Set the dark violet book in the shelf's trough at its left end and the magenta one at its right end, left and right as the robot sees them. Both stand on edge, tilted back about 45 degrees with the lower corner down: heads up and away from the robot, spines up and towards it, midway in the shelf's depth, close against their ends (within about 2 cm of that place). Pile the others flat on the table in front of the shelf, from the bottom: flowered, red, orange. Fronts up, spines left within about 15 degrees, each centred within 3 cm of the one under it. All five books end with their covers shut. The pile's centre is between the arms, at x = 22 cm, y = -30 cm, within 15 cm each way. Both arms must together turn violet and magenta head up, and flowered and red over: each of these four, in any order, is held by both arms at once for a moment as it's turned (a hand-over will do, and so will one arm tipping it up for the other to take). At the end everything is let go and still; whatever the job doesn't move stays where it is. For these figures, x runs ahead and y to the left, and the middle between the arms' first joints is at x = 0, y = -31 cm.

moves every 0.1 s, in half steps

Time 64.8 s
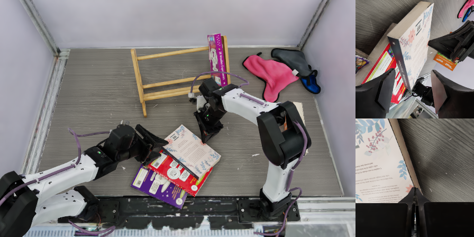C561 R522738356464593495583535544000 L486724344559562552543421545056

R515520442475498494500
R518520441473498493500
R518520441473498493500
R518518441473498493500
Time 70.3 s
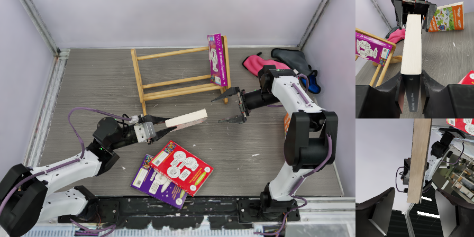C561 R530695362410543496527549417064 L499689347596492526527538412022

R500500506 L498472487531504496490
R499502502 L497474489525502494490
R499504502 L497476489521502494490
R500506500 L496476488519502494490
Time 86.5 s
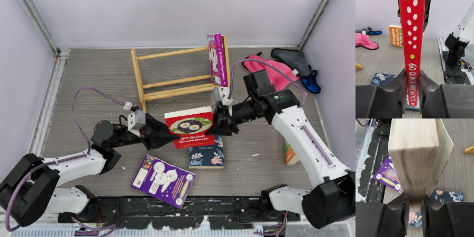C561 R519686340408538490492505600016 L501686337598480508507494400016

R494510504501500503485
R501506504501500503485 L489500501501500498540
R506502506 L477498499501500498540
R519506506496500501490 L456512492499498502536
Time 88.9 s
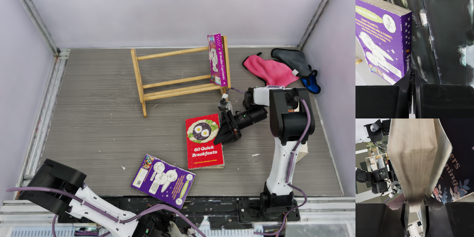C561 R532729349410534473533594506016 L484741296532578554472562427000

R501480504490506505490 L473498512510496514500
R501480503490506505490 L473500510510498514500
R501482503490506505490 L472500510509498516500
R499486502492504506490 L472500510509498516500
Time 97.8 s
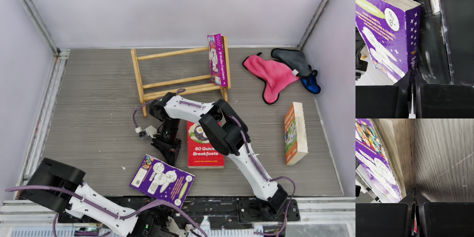C561 R491745332475574438533567566000 L481740300528577557469564430004

R476480446479500508500 L518424548542494487512
R478480446479500506500 L518426548545494485506
R479482449479500506500 L521426545546494484517
R478482451481500506500 L522426547547492480512
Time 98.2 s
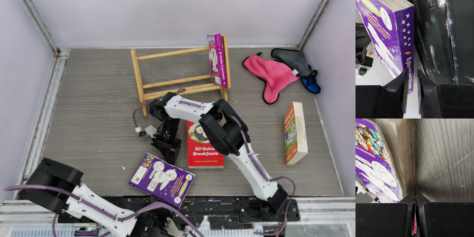C561 R491745332475574438533567567000 L480737300529574561468567433016

R480482453481500506500 L523428550547492480518
R483482456481500506500 L523430552547492478512
R484482459482500504500 L524432554545492479518
R484482459482500504500 L524434554545492479512
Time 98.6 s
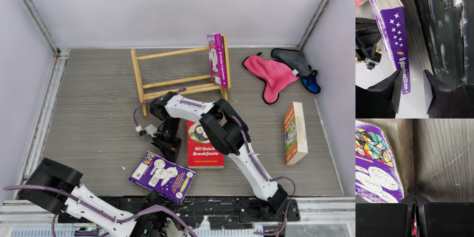C561 R491745334474575439533566567000 L481734302532567567471574439035

R485482461482498504500 L523436556542492480510
R485482461484498505500 L523440556538490481500
R488484466484498505500 L523452552530492485500
R489486471486498504500 L522458549526492485500
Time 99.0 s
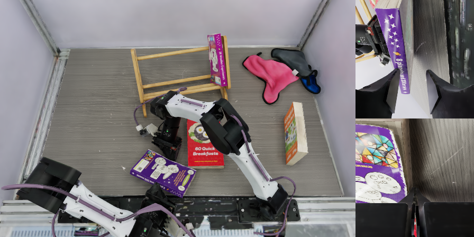C561 R492745334474575439532566568000 L484728306536556575477583450041

R490486478488498504500 L520468547523492489500
R491488482491498503500 L520480542518494489500
R492488485491498503500 L515490537513496492500
R493490489491500501500 L513500530508496494500
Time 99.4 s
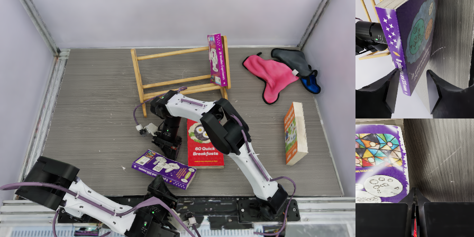C561 R491745335474575440531566569000 L486723312538545581481589459042

R495488490491500501500 L510502520
R497490491491500501500 L509502511501498498500
R500488494489500501500 L508500503
R501488496489500501500 L506496500499500497500
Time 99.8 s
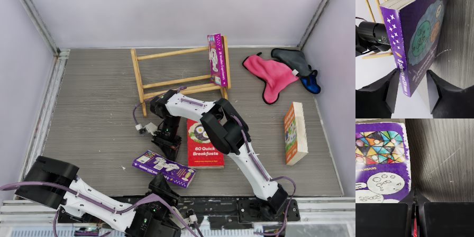C561 R491745335474576440531566569000 L487722313537543582482590461042

R503488497489502501500 L505494497
R503490497489502501500 L505494497499500496500
R504492495491502501500 L504494499
R502492494491502501500 L504494499
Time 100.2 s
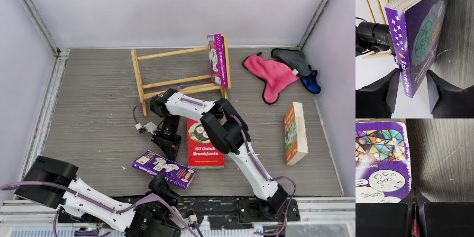C561 R491744335474575439531566568000 L487722313538543582482590461042

R502494494491500501500 L504496501
R503496497494500500500 L504496501
R503498499494500500500 L504494501
R501498496494500500500 L504496501
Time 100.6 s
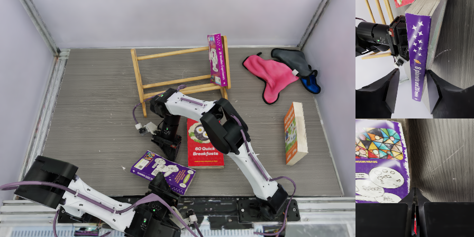C561 R491744335474574438530567568000 L487722313538543582482590461042

R501498496 L504496501
R499498496 L504496501
R501498496 L504496499
L504496499
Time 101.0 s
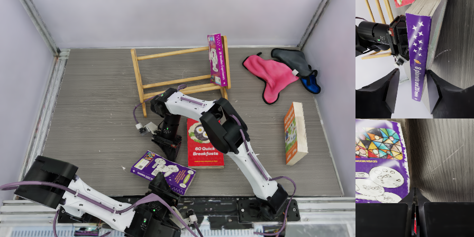C561 R492743335474573437530568566000 L487722313538543582482590461042

L504496499
L504496499
L504496499
L503496499
L503496499
L503496499
L502496501
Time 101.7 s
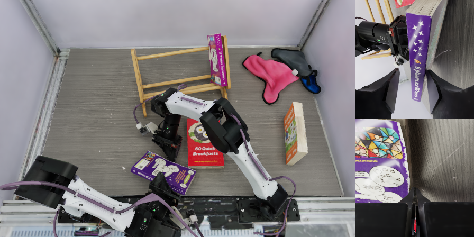C561 R492743335474573436531569566000 L487722313538543582483590461042

hold
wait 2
L501504503495500503500
L502508507487500506500
L505516510477500511500
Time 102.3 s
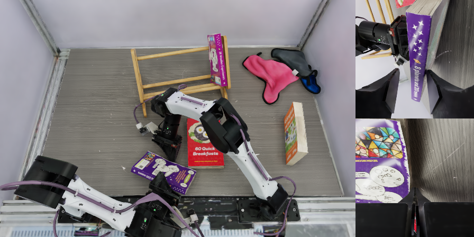C561 R492743335474572436531569566000 L487721314538543582484590460042

L508526513465500518500
L508534509460504520500
L506542502459508522500
L499544489466510520500
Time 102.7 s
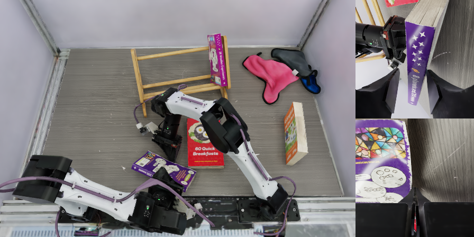C561 R492743335473572436531569565000 L488723317533555577482584448042

L498544480473510516500
R502498507 L497540476481510513487
R506492515 L495536477484508511487
R517468531507498504500 L492524479486506510460
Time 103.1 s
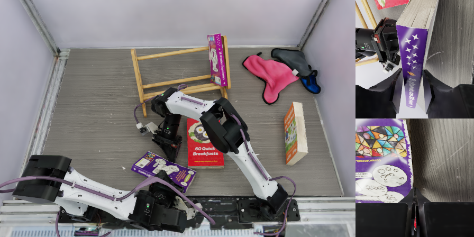C561 R492742335473571435531570564000 L488725316532560573479580444028

R527444547511496510500 L490514478488506511469
R546412553523488531540 L489480475491504509476
R559384556534482549540 L489444477496502507479
R573358547553476570540 L499412489487504496480
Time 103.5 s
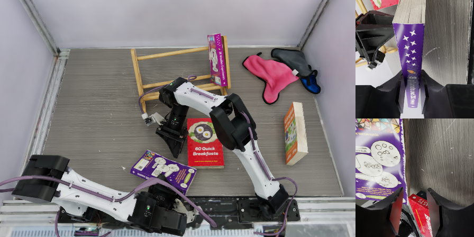C561 R498732341466572439521569569040 L488722313532563571476577441021

R578344539563474582527 L503396503478504489480
R578354530575472586523 L512396534463510471490
R569370533582474588512 L525404552453516457490
R565384534591476587500 L529410560453532440490
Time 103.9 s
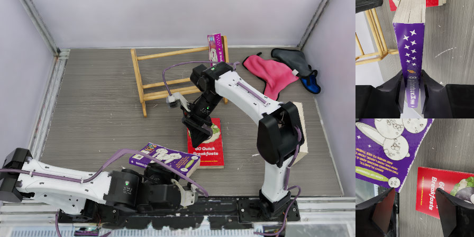C561 R510710343445570455495551586064 L489706318540566564491572431021

R563386533598478585500 L541406549456548422490
R561384533608482582500 L553394539472564406490
R559378530615486580500 L561390533487570401490
R552388528613490571500 L579386528502574404490
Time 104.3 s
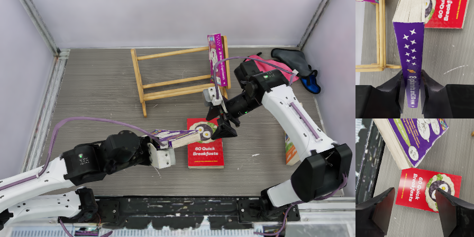C561 R524690344417554486481497598064 L485692334570552550515557419021

R544396525608492563500 L597374526514576408490
R530418523590492547500 L604376516521574418490
R520436521575494535500 L601378506526572429490
R508458520553494524500 L583396492527562444490
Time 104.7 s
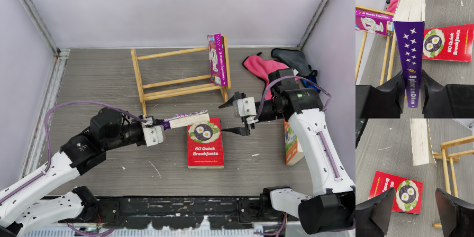C561 R530677345407535504487456589064 L492683344588528537519551416021

R504476518537496515500 L565414482525552456490
R500484519527496509500 L547430472523542468490
R501492517520498504500 L535442470520536473490
R503498518514500503500 L530456472516530478490
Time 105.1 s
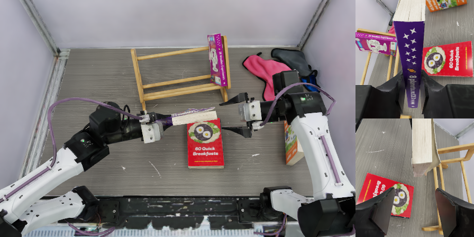C561 R530675345405530505487447584064 L497677343594518529516553417021

R503500516513500500500 L525462475515526482490
R503500516511502499500 L524468478514524484490
R502500513509502499500 L522470478511524485490
R503502511506502500500 L521470480511522485490
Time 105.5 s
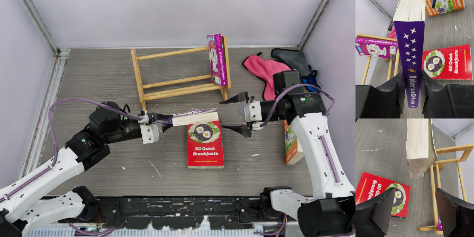C561 R530675347405530506488444582064 L498677343595515526514554417021

R502500507 L517468480511518487490
L514468484511514487490
L511470487509512491490
L507478492507508492490
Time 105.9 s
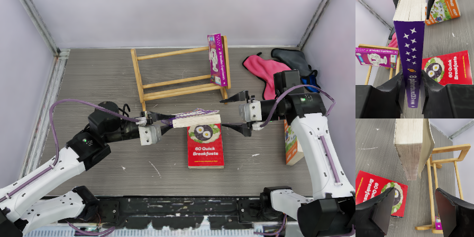C561 R531675348405529507488442581064 L500674341597510520511556418021

L504488495503504497490
L500496500
hold
L497502503
L497502503
L497502503
L497502503
L497502503
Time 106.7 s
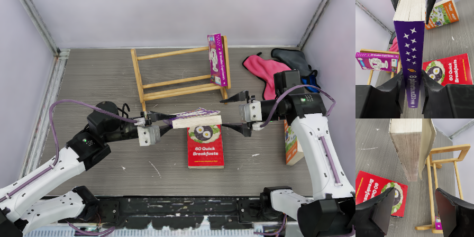C561 R531674348405529507488442581064 L500673340598508518510557418021

L497502503
hold
hold
hold
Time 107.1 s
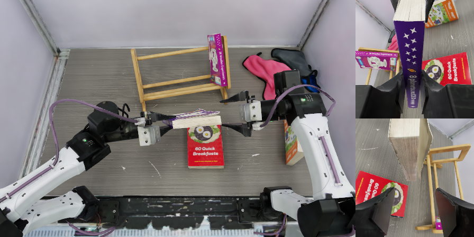C561 R531674347405529507488442581064 L500674340598509518510556418021

L499496502
L499494502
L499494502
L500494500
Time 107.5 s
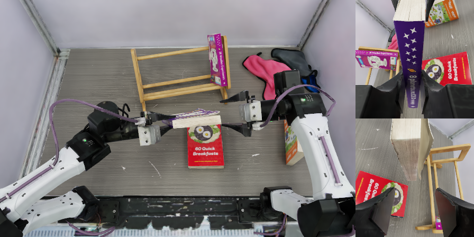C561 R531674347405529507488442581064 L500674341598510519511556418020

L500494500
R487502496 L500494500
R473500493 L500494500
R449498489501502503500 L500494500
R429490491504502506500 L500494500
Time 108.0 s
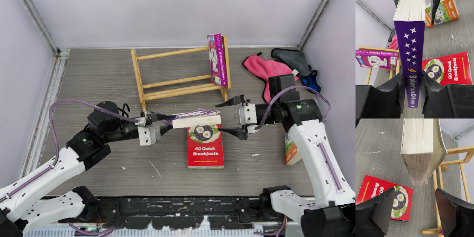C561 R526677344405530504487446583064 L500674341598510519511556418020

R430486500506506506492 L500494500
R436478515508510509492 L500494500
R458476526508512507460 L502494501
R472478528508512507460 L500496500
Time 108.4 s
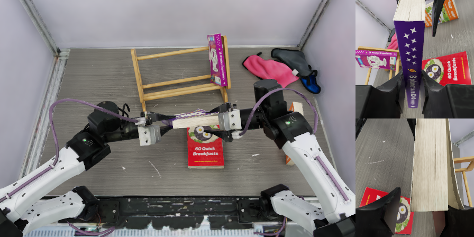C561 R518676342404529505488445583034 L500674340598510518510556417020

R485480525509508505460 L502494501
R489488509505502504477 L501490503
R490490505499500502480 L501490503499498496490
R490490505496498501481 L502490501493498496490
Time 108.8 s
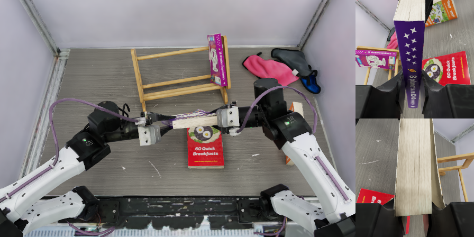C561 R517676344404528508491445583020 L500674340598510519510555417020

R490490505482496498481 L501490503479496493490
R489488507468494496490 L501490503468496489490
R491486503458492494490 L503490503458496488490
R494490500454492493490 L504492501451496488490
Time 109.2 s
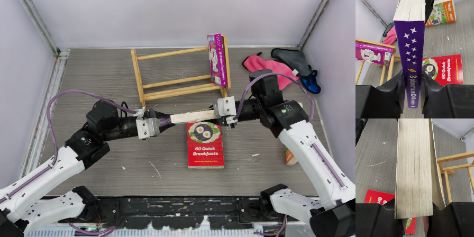C561 R516675346405531504489455588020 L499674341597510521514545412020

R498492493460492495490 L509494499458498488490
R499492489467492497490 L509494499465500491490
R519496494479494499537 L507494498477500492490
R534498499489496501537 L506492500487500494490
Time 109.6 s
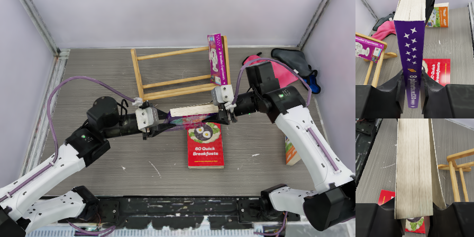C561 R517676346406535496486473595038 L499673341597510521518528406020

R568504506490502499533 L494486513485486495490
R591502511493508496500 L482488523477472499490
R617508516482528485500 L467490554461446504490
R630518514471546473500 L456494580449426508490
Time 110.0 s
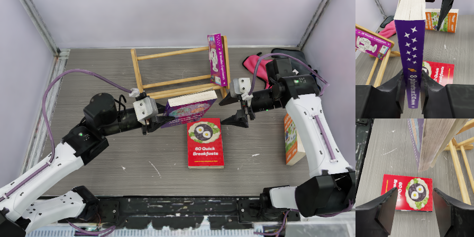C561 R533678350409540505498483599056 L497667346593509534532521408020

R640528509456568462500 L456510614439408513490
R649538514446584453500 L460534640431398517490
R656542518439598448500 L462566652430390519490
R664542521435608447500 L455586649432384520490
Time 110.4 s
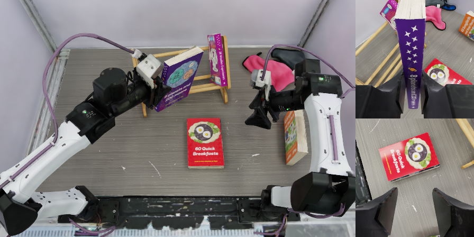C561 R555685353426562526537506593056 L494663368568524569570503429020

R668542520438616446500 L442584630444382515490
R672544521438620446500 L432568615458380511490
R674556522439624450500 L431554593474388508490
R678560528443624449500 L432546577485394508490
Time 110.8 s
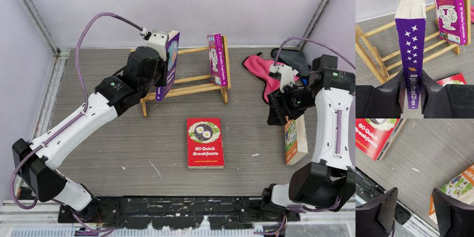C561 R575691355456584532577517561056 L490669387530540587595498469020

R668564528452616455500 L438546553491414509490
R656562531458608456500 L446544535494430511490
R628550528470586463500 L456540513494452513490
R606540529480570466500 L464532501496466513490
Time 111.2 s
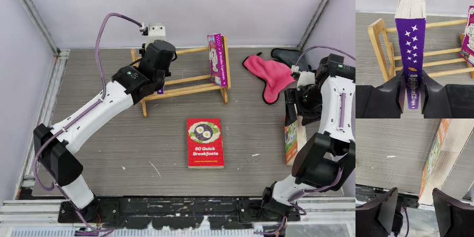C561 R597705356489598516599511505056 L485672397498541591600498504020

R576522525492548472500 L473526491494478511490
R558508523499532477500 L477524488494484511490
R541498522506520483500 L481526487492488510490
R533494521506512487500 L483530488492490512490
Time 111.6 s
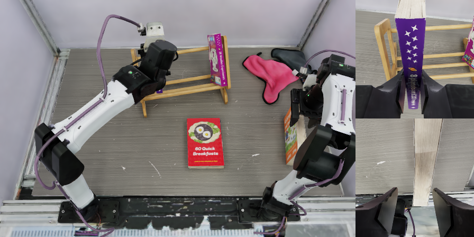C561 R603708356498599512599504489056 L483671396492540591600498509020

R527494521506506489500 L487528489492494512490
R525494521505504491500 L490524492492496510490
R523494520507502492500 L493516496496498507490
R523492520508502490500 L494510498
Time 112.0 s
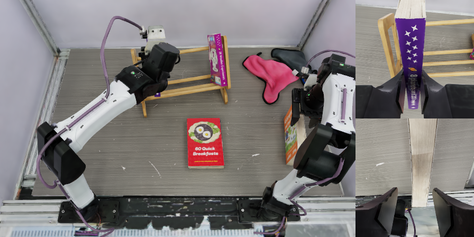C561 R604708357498599512599503488056 L482674395489543590599502511020

R520492517507500492500 L498504499
R513494513504500493500
R508498507
hold
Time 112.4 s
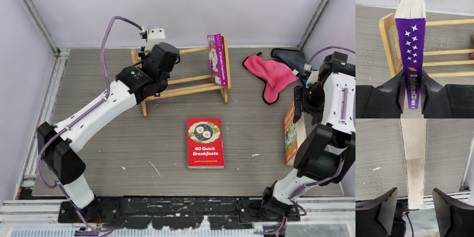C561 R606707359502599515599500487056 L482674395488542590599503512020

hold
hold
hold
R498516499 L491516514492498499490
R498530499 L484528530486496497490
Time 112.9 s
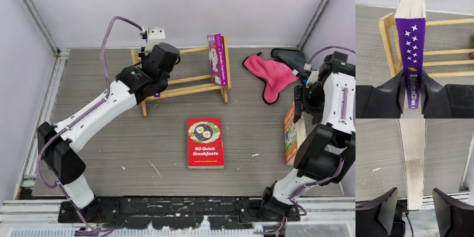C561 R606707359503599516599499487056 L481675396488543589599504512020

R498554499 L469548555472492495490
R497574495 L460560577463488490490
R499572497499500502493 L454564582460488487490
R500562500502500501493 L456568570458490486490
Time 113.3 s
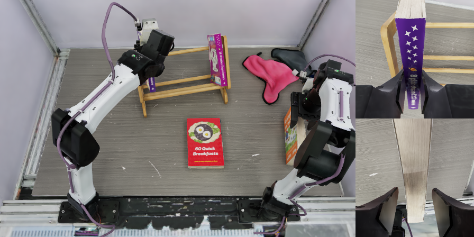C561 R606716358502599514599500487051 L474684409480555581598505521020

R501540504504500501494 L467570542464496488490
R499524504 L477568524472500489490
R497512501502498501460 L486560504482504490490
R495510496499498502460 L490552499489504490490
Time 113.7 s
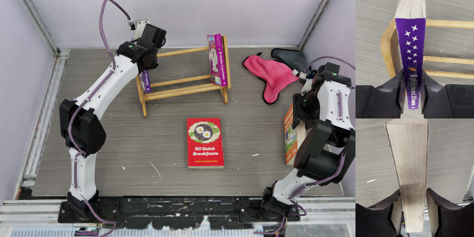C561 R607719360503599516599499486036 L469693414478564573597506524020

R492494493497498503464 L497546495492506491490
R490480492498498506479 L499528496497504489490
R463452496502498520478 L497502501504502489490
R437422500508496534478 L497496497501502490490
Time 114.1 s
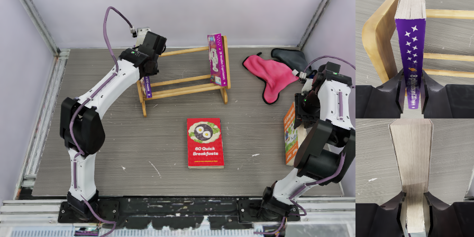C561 R606717360501599516599502487022 L469702414479566572597506523020

R391404506516494560490 L496496494499504491490
R351398510523494582490 L497496497498504493490
R315414504525492603490 L497496497498504493490
R296422500527490616490 L497496497498504493490
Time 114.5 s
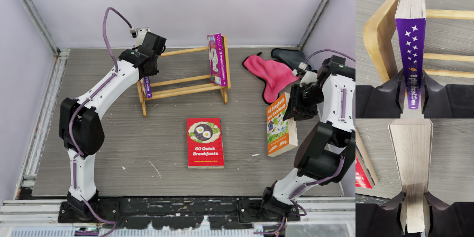C561 R591708363470592525594533490022 L469702414480566572597505523020

R286434496529488621490 L497496497498504493490
R275448491530484624490 L497496495498502493490
R277472491527482616490 L499496496
R290488498523480609490 L501496496
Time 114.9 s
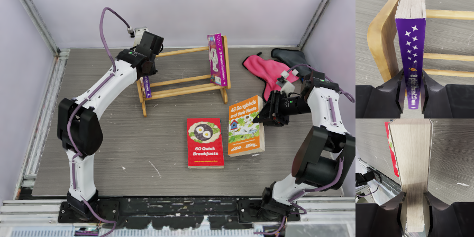C561 R563711360430566527568573497022 L468702414482567572597503522020

R314506501514482591490 L501496496
R337516503506482578490 L502496494
R370512503503484562490 L502498494
R394508503498486552490 L502496494
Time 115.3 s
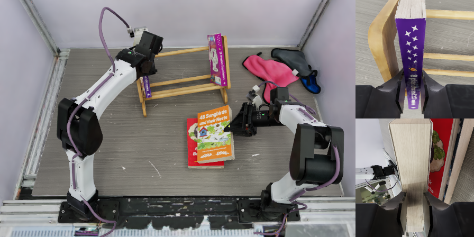C561 R540721358413545520546589499022 L468702414482567572598502522020

R424496500499488542490 L501496496
R444492496498490531490 L501498496
R465486492499490523490 L501498496
R476482490498492518490 L501498496
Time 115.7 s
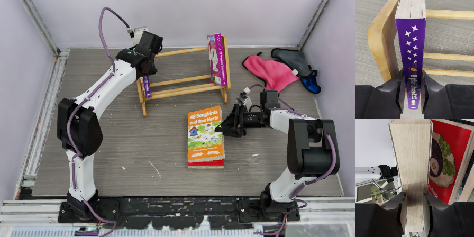C561 R534724360409537519538593499022 L468702414482567572598502522020

R482480485499492516490 L501498496
R482478484499492515490 L499498496
R483478482499492515490 L499498497
R483478482499492515490 L499498497
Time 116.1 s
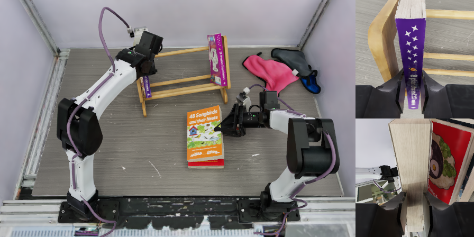C561 R534724360409537519537593499022 L468702414482567572598502522020

R485478482499492515490
R488478485498492512490
R491478489498494512490
R496480492501494511490
